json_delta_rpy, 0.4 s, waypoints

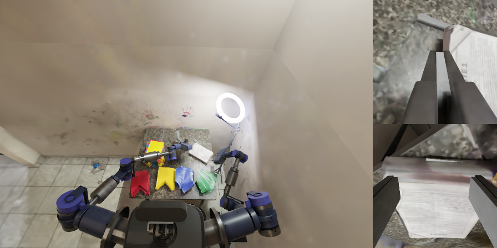R 543 -341 81, 32 34 -89, -82 56 -8, 51. L 677 -115 87, 53 -51 -68, -49 -83 25, 0. Camera -96 -66 1356, 63 -1 -78, 1 -100 2

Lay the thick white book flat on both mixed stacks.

{"right": {"position": {"x": 0.2, "y": 0.9, "z": -16.4}, "rotation": {"roll": 0.3, "pitch": 0.0, "yaw": -0.1}, "grip": 0.55}, "left": {"position": {"x": -0.7, "y": 0.1, "z": -16.6}, "rotation": {"roll": 0.0, "pitch": 0.2, "yaw": -0.5}}}
